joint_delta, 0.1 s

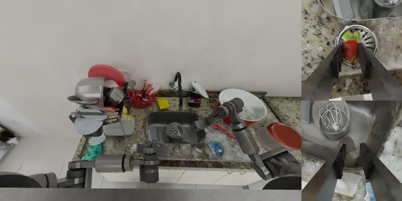R joints 121 -67 -104 -95 20 109 10, 515 -309 71, 25 8 -97, 32 -95 0, 22. L joints 58 105 -16 -70 -4 96 -82, 382 -18 48, 38 -8 -92, -11 -99 3, 22. Torso joints 227. Base. Camera 62 1 846, 68 0 -74, 1 -100 0

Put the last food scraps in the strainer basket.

R500500500500500500500501 L440528575576423469446497 B500500500
